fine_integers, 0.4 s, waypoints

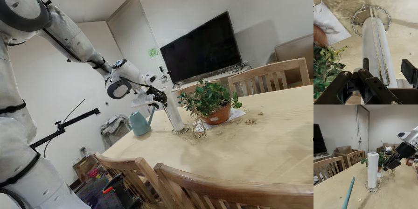R 586 178 213, 47 25 -84, -45 89 2, 51. Camera 159 -549 426, 47 85 -22, 75 -52 -40
58588,17769,21269,-5961,25197,1938,5136

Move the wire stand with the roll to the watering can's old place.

59651,18114,20758,-6066,25029,1819,711
